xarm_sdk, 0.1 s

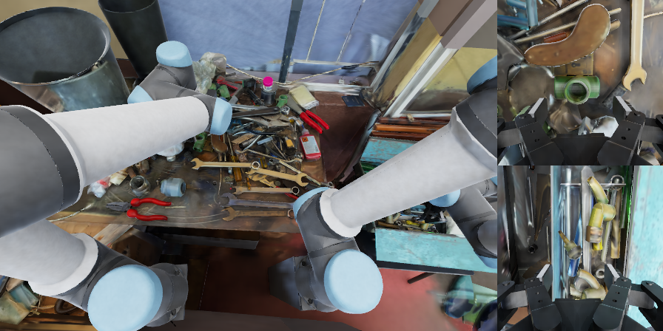R 202 -640 -22, 0 0 -100, -99 13 0, 60. L 495 139 103, 0 0 -100, -97 24 0, 73. Camera 18 1 706, 47 -5 -88, -7 -100 3
right.set_servo_cartesian([202.4, -640.1, -22.3, 179.8, 0.0, -97.7])
right.set_gripper_position(598)
left.set_servo_cartesian([495.1, 138.8, 103.3, -179.9, 0.2, -104.0])
left.set_gripper_position(730)

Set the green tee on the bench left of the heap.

right.set_servo_cartesian([202.5, -640.0, -22.2, 179.8, -0.1, -97.7])
right.set_gripper_position(597)
left.set_servo_cartesian([497.9, 135.1, 99.9, -180.0, 0.2, -103.9])
left.set_gripper_position(729)
